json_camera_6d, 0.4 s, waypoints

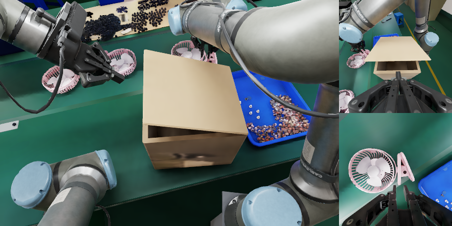R 156 -252 897, 7 52 85, 92 29 -25, 24. L -128 -87 523, 70 35 63, 5 85 -53, 0. Camera 761, -7 -52 -85
{"right": {"position": [0.156, -0.252, 0.897], "rotation": [0.375, -0.804, 0.461, 0.924, 0.288, -0.251], "gripper": 0.024}, "left": {"position": [-0.128, -0.087, 0.523], "rotation": [0.713, -0.400, -0.576, 0.050, 0.849, -0.527], "gripper": 0.000}}

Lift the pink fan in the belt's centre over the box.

{"right": {"position": [0.161, -0.235, 0.928], "rotation": [0.370, -0.808, 0.459, 0.927, 0.285, -0.244], "gripper": 0.023}, "left": {"position": [-0.127, -0.086, 0.522], "rotation": [0.711, -0.395, -0.582, 0.043, 0.850, -0.525], "gripper": 0.000}}
